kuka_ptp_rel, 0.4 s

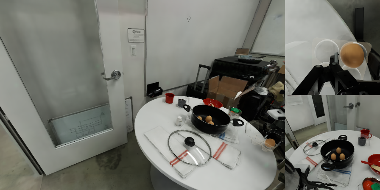R joints -36 51 -10 -143 -33 196 -95, 278 -226 50, 0 1 -100, -100 9 0, 50. Camera 346 692 602, 71 -52 -47, -58 -81 2

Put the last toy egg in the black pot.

PTP_REL {A1 -0.51, A2 0.04, A3 0.27, A4 0.14, A5 -0.27, A6 -0.10, A7 0.11}
GRIP(0.0)
